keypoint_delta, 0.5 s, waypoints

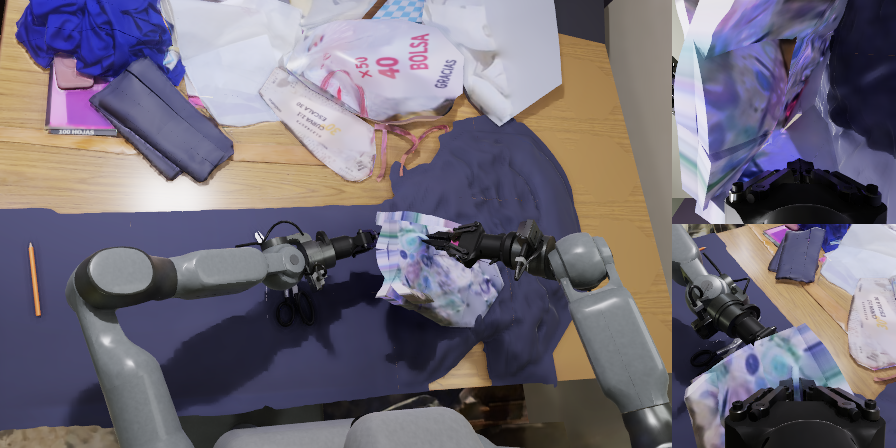R 464 979 321, -60 74 28, 43 0 90, 10. L 441 1079 361, 95 3 31, -3 100 -1, 0. Camera 1222, 25 92 31, 96 -26 0

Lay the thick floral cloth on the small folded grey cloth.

R500500500504500508495500491 L501494507500499501500499500
